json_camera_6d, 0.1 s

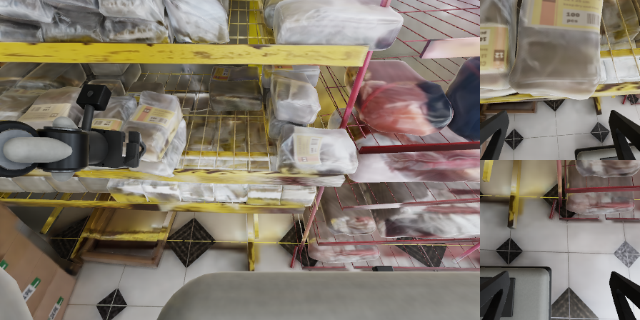R 343 369 643, 0 9 100, 100 -1 0, 89. L -251 -27 506, 8 -6 100, 99 7 -7, 88. Base. Camera 505, 0 -69 -73
{"right": {"position": [0.343, 0.369, 0.643], "rotation": [-0.005, -0.996, 0.091, 1.000, -0.006, -0.002], "gripper": 0.089}, "left": {"position": [-0.251, -0.027, 0.506], "rotation": [0.070, -0.996, -0.063, 0.994, 0.074, -0.074], "gripper": 0.088}, "base": [0.000, 0.000, 0.000]}

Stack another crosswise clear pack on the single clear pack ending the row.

{"done": true}
